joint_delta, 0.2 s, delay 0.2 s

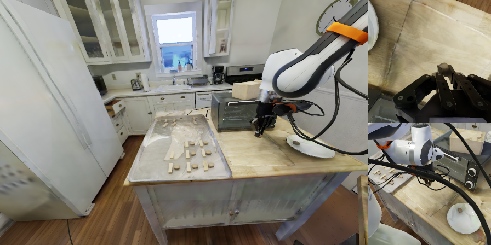R joints -17 2 7 -147 -2 149 10, 443 -75 95, 1 1 -100, 31 95 1, 16. Camera 298 483 428, 71 -53 -47, -63 -78 -7

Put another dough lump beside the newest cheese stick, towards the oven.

R540579541597465471446484
